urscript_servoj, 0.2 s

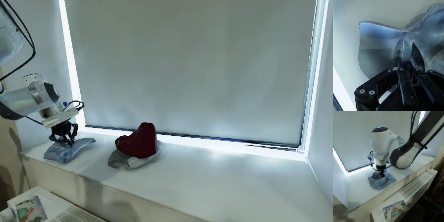R joints 15 38 6 -106 -36 152 -12, 643 226 39, 26 -13 -96, -84 46 -29, 11. Camera 57 -441 339, 94 28 -21, 28 -96 -5
servoj([0.2609, 0.6574, 0.1081, -1.8521, -0.6299, 2.6595, -0.2091])
rq_move(223)

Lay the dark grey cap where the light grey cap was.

servoj([0.2652, 0.6734, 0.1030, -1.8247, -0.6285, 2.6499, -0.2034])
rq_move(255)
